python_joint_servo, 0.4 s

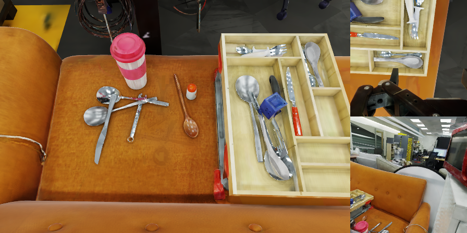R joints 22 27 19 -133 -9 160 -36, 373 361 361, -5 9 -99, -99 15 6, 87. Camera 776 -18 634, -45 7 -89, 17 99 0
arm.servo_j([0.380, 0.476, 0.329, -2.326, -0.149, 2.794, -0.628])
arm.gripper.move(0.087)

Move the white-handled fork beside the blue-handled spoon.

arm.servo_j([0.376, 0.465, 0.333, -2.333, -0.144, 2.787, -0.630])
